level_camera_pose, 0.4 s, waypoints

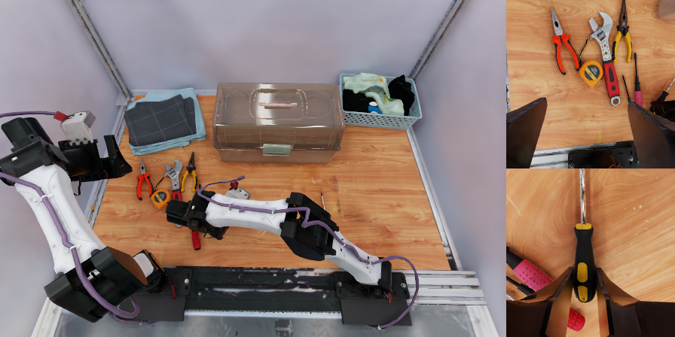R -119 831 277, 15 91 39, 79 13 -60, 24. L -373 610 358, 16 74 65, 98 -20 -1, 88. Camera 854, -1 86 50, 100 2 0
R470708319515591539579513440024 L407653340516574565598480499088

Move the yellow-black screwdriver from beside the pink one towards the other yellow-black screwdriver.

R472691320496591542585526453013 L407652340516574565598480499088
